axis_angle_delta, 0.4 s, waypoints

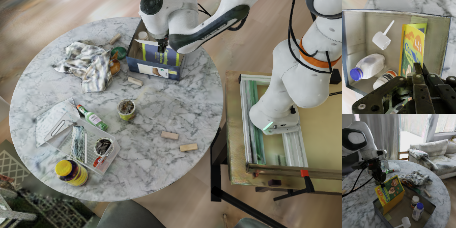R 467 -223 228, -7 -42 -90, 9 90 -42, 4. Camera 395 498 992, 3 -45 -89, -100 -7 0

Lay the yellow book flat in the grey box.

position: -1.1 -5.4 -4.0; rotation: -0.37 -0.89 -0.25 0.4; gripper: 0.0
